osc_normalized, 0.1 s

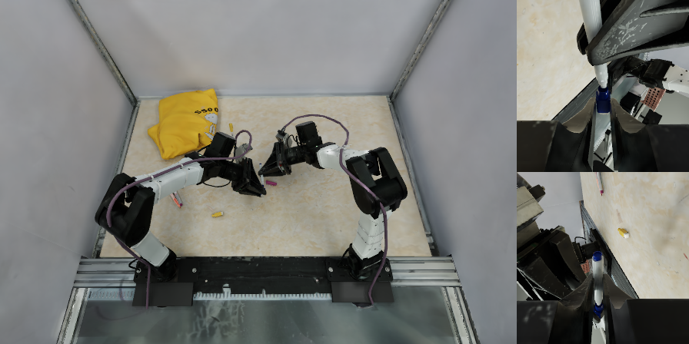R 298 -7 128, -2 93 -36, -3 -37 -93, 8. L 224 -2 133, -2 -81 -59, 1 -59 81, 12. Camera -164 -20 961, 48 3 -87, 0 -100 -3

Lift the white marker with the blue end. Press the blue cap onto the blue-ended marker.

[-0.005, 0.007, 0.001, -0.001, -0.001, 0.004, 1.00, 0.005, 0.005, 0.000, -0.001, 0.002, 0.004, 1.00]
